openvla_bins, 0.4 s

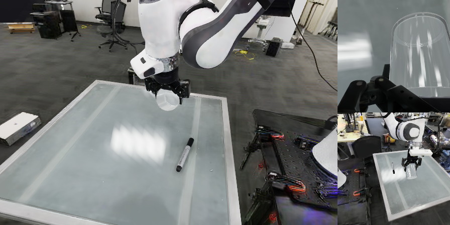R 3 -45 654, 8 56 82, 95 20 -23, 81. Camera 458, 5 -80 -59

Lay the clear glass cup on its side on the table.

128 146 160 178 143 118 116
